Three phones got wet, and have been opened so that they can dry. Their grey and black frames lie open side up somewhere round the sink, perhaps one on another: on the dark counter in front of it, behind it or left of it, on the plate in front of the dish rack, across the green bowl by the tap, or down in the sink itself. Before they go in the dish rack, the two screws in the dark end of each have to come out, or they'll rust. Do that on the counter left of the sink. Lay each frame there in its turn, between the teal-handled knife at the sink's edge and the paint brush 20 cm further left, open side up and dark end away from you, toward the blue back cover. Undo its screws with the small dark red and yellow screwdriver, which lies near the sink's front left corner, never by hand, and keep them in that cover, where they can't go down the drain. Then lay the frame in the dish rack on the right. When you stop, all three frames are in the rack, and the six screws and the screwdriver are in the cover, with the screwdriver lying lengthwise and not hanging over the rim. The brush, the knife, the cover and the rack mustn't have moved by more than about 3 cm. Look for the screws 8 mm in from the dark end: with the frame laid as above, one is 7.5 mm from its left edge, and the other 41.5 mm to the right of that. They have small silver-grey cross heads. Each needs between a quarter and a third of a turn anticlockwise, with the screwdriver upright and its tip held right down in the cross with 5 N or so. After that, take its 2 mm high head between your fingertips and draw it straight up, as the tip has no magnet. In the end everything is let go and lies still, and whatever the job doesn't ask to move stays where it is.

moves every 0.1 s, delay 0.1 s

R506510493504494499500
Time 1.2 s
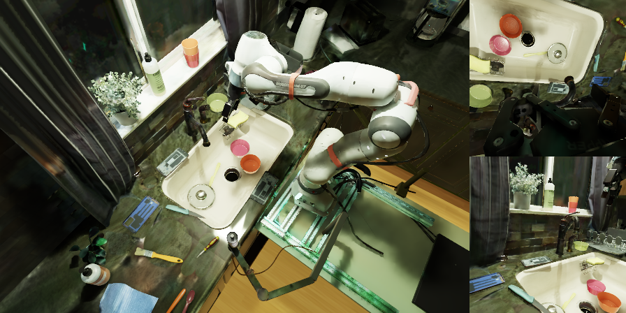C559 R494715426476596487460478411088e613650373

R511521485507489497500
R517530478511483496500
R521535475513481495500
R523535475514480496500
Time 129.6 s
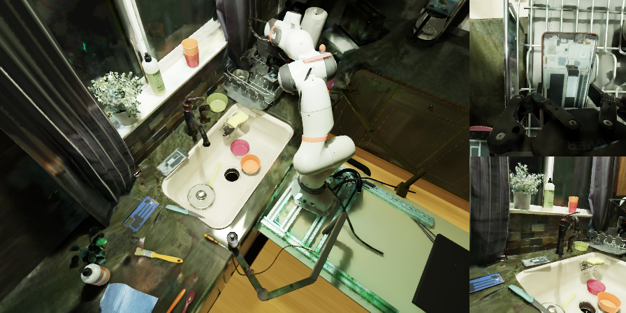C559 R557776551482595476422501562078e569680451

R501511506
R501510506
R501509506
R501508506
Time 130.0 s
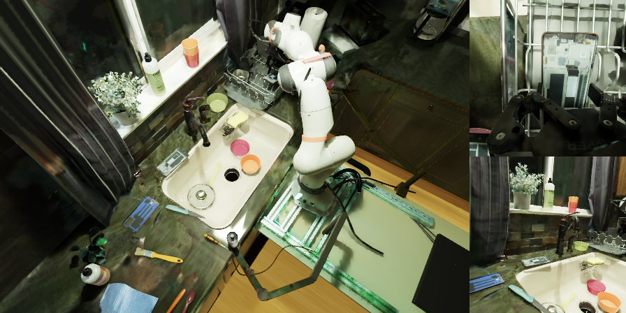C559 R557778551482595476422501562078e569680452

R502507506
R502506505
R502505505
R501505505502500500514
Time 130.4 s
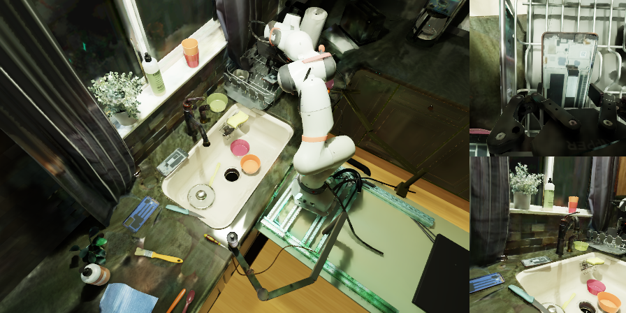C559 R557778551482595476422501562078e569680452

R501505506502500500510
R501504505501500500510
R501504503501500500505
R501502502
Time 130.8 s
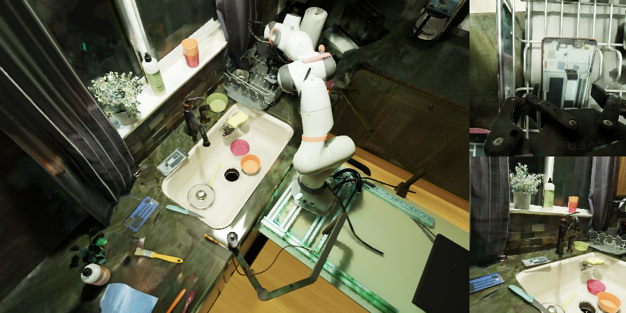C559 R558779552482596477422500562088e569681452

hold
hold
hold
hold
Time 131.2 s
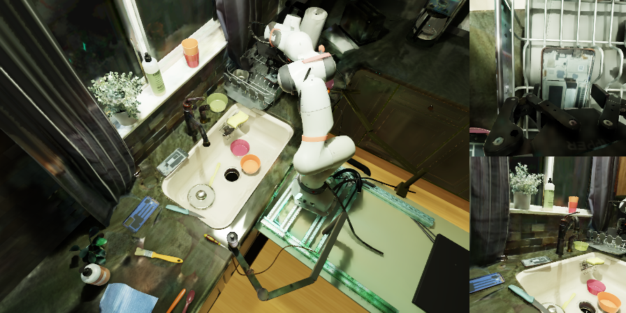C559 R558780552482596478422500562088e569680452

R499475500
R499451499
R502428499
R506412497
R517422497500496499500
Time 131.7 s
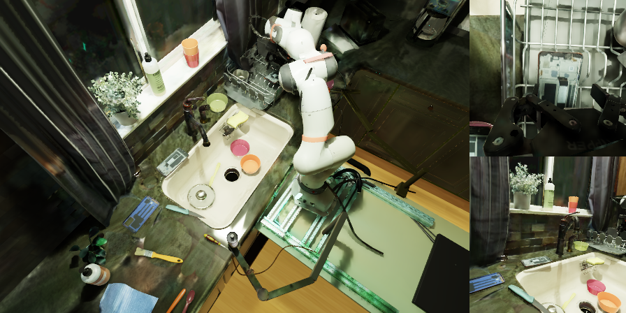C559 R556766554479596479421496561088e570678450

R525439497501491498500
R529463497502484498500
R528480498503478499500
R528490498503475500500
